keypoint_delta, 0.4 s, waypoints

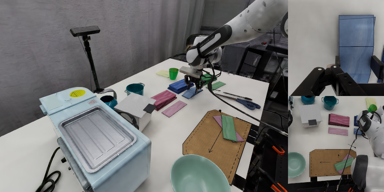R 323 493 820, 1 100 0, -67 0 75, 55. Camera 523, 0 55 84, 100 0 0

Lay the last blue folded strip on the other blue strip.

R504513506470500529525499471
